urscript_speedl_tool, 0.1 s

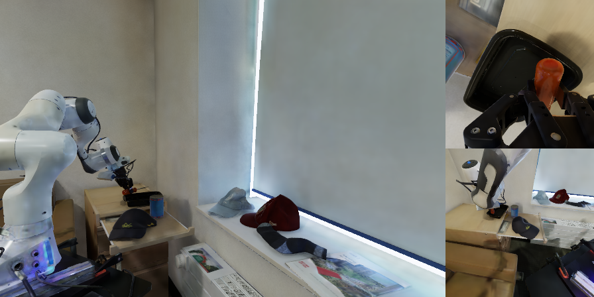R -542 440 1523, 31 90 29, -81 9 58, 29. Camera 516, 0 11 99, 100 -2 0

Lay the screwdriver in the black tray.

speedl(in_tool([-0.024, -0.072, 0.061, 0.13, 0.03, 0.16]), a=5)
rq_move(255)
